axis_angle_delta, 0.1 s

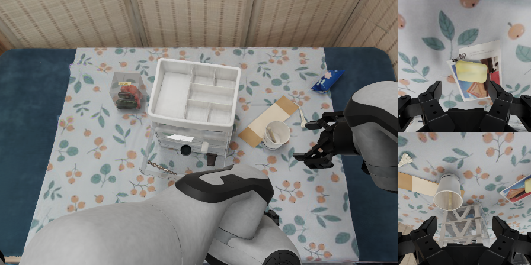R 482 -273 177, 27 50 -82, -88 47 0, 83. L 324 -129 52, 39 3 -92, -10 100 -1, 70. Camera 223 -18 858, 39 1 -92, -1 -100 -1

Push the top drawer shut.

right position: 0.0 0.0 0.0; gripper: 8.2
left position: -0.4 1.0 5.3; rotation: -0.21 0.69 0.69 5.4; gripper: 7.0
